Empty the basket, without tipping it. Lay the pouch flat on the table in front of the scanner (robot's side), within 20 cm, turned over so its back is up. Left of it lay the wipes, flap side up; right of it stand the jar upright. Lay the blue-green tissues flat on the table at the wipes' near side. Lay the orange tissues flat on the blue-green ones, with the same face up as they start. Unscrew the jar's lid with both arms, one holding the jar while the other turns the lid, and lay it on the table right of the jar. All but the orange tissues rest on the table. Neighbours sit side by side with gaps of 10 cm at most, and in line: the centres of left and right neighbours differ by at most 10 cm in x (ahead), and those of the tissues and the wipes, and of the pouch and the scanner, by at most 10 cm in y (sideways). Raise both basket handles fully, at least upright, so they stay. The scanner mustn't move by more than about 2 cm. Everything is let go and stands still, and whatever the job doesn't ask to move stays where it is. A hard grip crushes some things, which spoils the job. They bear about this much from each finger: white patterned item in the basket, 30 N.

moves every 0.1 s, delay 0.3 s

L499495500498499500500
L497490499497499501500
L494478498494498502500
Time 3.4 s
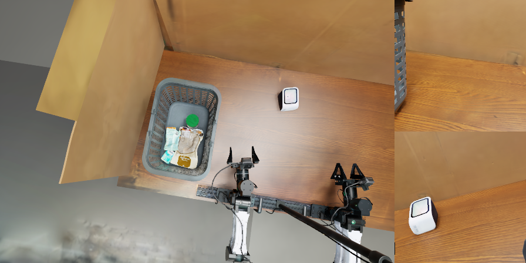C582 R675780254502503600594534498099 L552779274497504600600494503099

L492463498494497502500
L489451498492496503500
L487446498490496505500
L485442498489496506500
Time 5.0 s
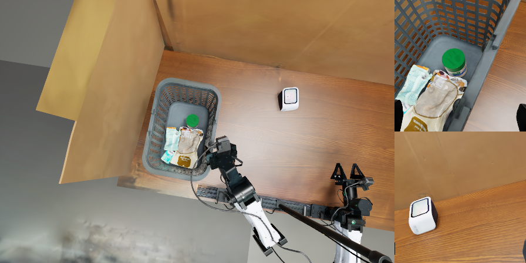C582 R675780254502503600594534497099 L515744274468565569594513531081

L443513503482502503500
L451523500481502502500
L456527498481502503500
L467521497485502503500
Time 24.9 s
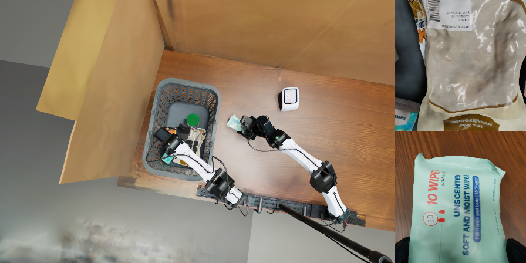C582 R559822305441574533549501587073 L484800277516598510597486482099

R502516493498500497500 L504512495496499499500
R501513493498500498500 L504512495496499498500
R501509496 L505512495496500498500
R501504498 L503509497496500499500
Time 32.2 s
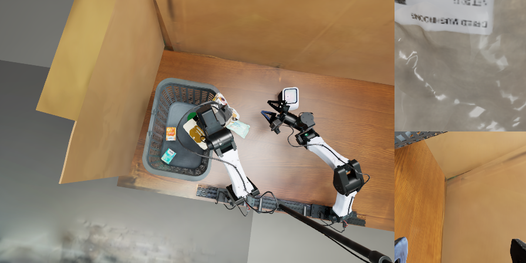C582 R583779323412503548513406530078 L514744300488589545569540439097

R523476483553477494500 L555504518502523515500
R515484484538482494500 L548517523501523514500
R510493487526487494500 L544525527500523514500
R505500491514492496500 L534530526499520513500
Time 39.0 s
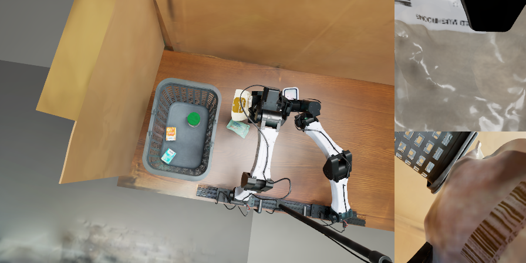C582 R577762320401485500513419442033 L563761322493588548500548412093

R501496499
R501496499
R500496499
R500496499
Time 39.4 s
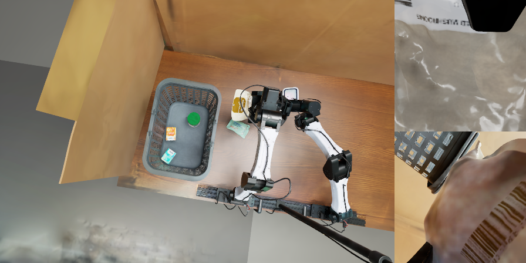C582 R577762320401485500512419442033 L563761322493588548501548412093

R500496499
R501496499
R501496499
R500496499 L500500500500500500514
R500497499 L500500500500500500506
R500497499
R500499501497500500500 L500497501
R500500501496500500500 L501489498502501500500
R500500501496500500500 L501480494
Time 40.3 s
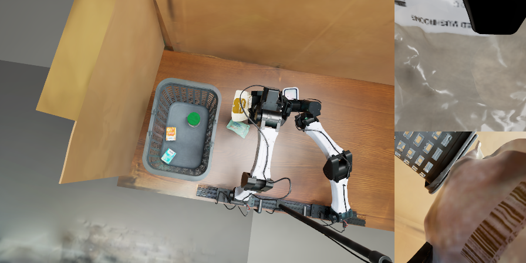C582 R577761320401485499513422439033 L563762322493588547502547412098

R500500501497500500500 L502470489
R500502503497501500500 L502463486503501500500
R500508506496502500500 L500462484505499500500
R499510506497502500500 L498463483505497501500
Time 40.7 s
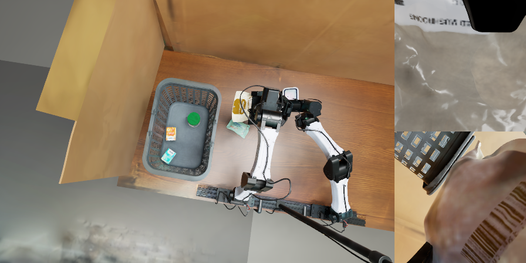C582 R577760319401485497514422439033 L562760320493588547502547412098

R501511506491503500500 L479465478505493502500
R503513506486503500500 L460464475506490503500
R507518507473504500500 L441474473503487504500
R511515506464506501500 L428484472499486506500
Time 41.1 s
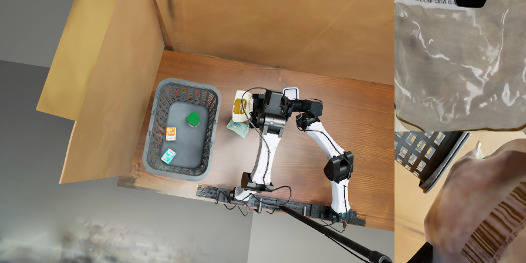C582 R577758319401484498514421440033 L561752315491588546503546411098

R518513504450508503500 L424492471496486507500
R524509504441510505500 L422498470493488507500
R530510504433512507500 L421500469493488507495
R531515503428514508500 L422501468493489507495
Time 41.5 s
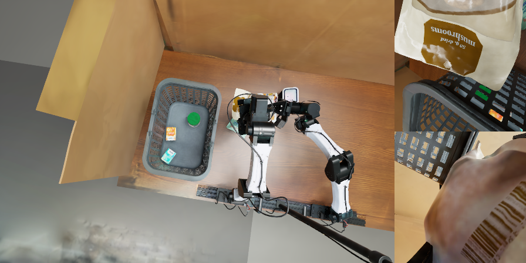C582 R578767320401487507510407466033 L542745307481587545517548414098

R532521500426514509500 L424509469491489506493
R532523497426515511500 L426515470489488505494
R533525493426516512500 L429530474486487503493
R533526489426516513500 L431544479484487502493
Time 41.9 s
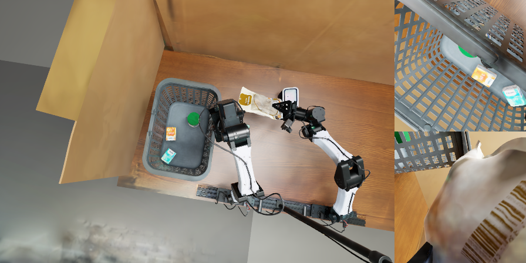C582 R586771320403494525512403523033 L517747299469589534530543415094

R532526485428517514500 L439559480482486501493
R531526482429517515500 L447567478481486501495
R530527479429518515500 L460573476480486501500
R530527477429518516500 L468576475479485502500
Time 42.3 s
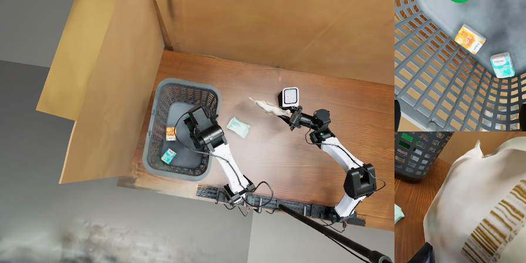C582 R598782317410518540530458586033 L489756289461591515547534418083

R528526474430518516500 L476577473479484502500
R526525472431518517500 L478577471480484503500
R521522472433518518500 L479566472483486504500
R516518473436518518500 L480555473486488505500
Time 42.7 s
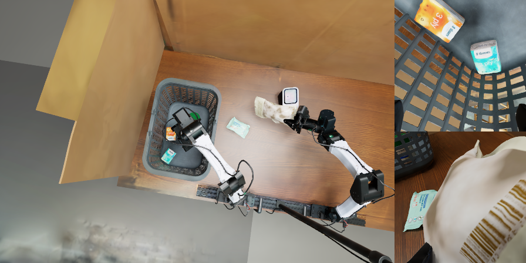C582 R609793311417541538552531580033 L476781282460591490559517421080

R508512482445515517500 L482538479490492504500
R501509491453513517500 L485527483493495503500
R496515497470507514500 L490515489495497502500
R495524497481503511500 L495509492496499501500
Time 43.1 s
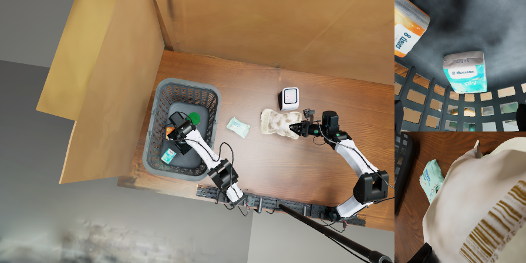C582 R619802301420556523560577523033 L471803275461587470569507428080

R495525497490499508500 L497506496
R495523496494498507500 L498505497
R496518494495497506500 L498504497
R496515492495497506500 L498504497
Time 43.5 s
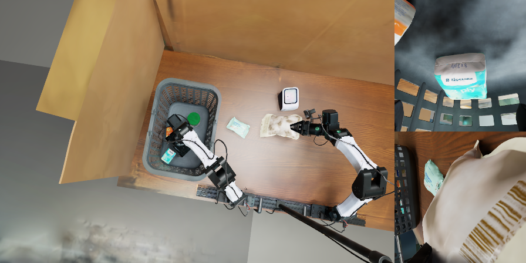C582 R620806301418555517555583493033 L468807272460585466572506430080

R496515490494496505500 L498504498
R497515490494496505500 L499503498
R497515490494496505500
R497514491495496505500
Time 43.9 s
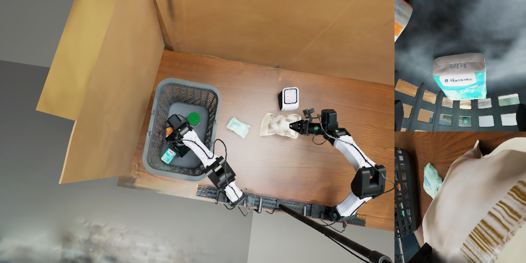C582 R619807303418554517554584492033 L468808272459585465572506430080

R497511492496497505500
R498505494498498503500
R498501496
hold
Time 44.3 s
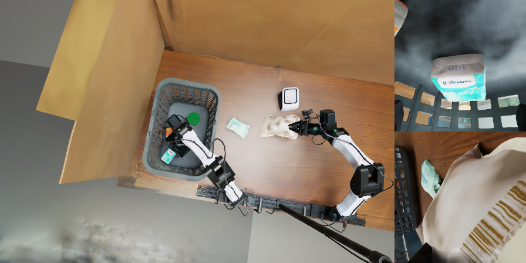C582 R619810301416553514552585490033 L468809271460584464572505431080

hold
hold
hold
hold
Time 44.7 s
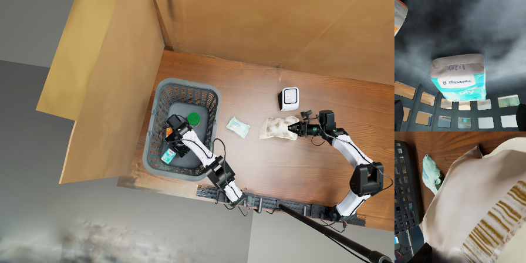C582 R618810300415551512550586489033 L468809271460584464572505431080

R500501501500500500517 L497505498500499500500
R500500501500500500517 L494511495500497500500
R500500501500500500510 L492518491500497499500
R500501501 L492523489499497499500
